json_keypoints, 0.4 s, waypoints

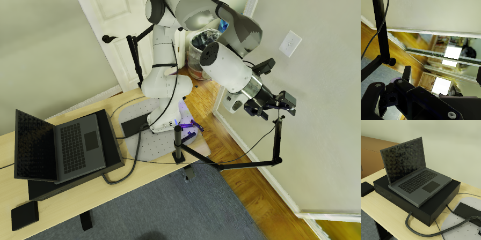R -259 418 461, -61 53 -59, -41 42 81, 84. Camera 169 540 1018, -18 -40 -90, -91 41 0
{"arm": {"points": [-185.8, 353.4, 531.3, -237.4, 396.0, 419.0, -280.3, 439.1, 503.1]}}

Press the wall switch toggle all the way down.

{"arm": {"points": [-292.5, 269.5, 515.6, -371.4, 299.1, 415.7, -414.2, 316.7, 508.6]}}
